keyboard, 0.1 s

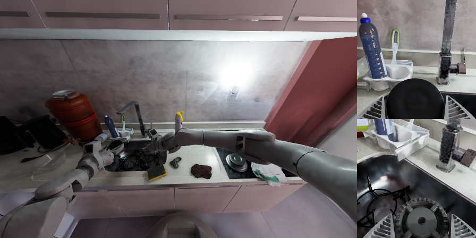R -215 562 507, -54 66 52, 70 1 72, 72. L -390 480 429, -12 41 91, 99 0 13, 75. Base. Camera 660, 0 54 84, 100 0 0

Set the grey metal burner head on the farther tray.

R> d11 r10 s7 i1 e1 j1 x10 L> x10
